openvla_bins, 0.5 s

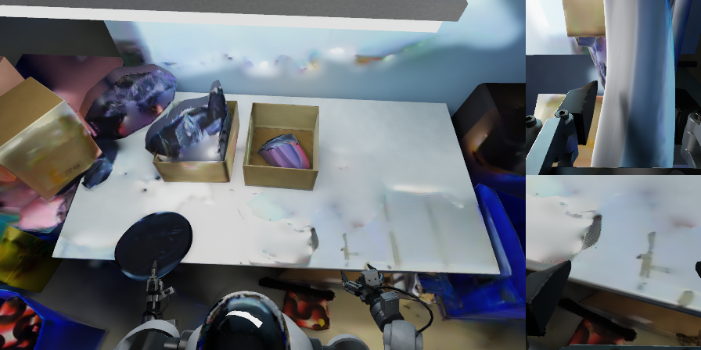R 323 328 1108, -18 -39 90, 98 -18 11, 98. L -421 358 1251, -9 -86 51, 1 51 86, 48. Camera 1308, 0 -48 -88

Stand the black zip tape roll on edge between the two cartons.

128 128 128 128 128 128 255 160 64 101 97 171 108 10
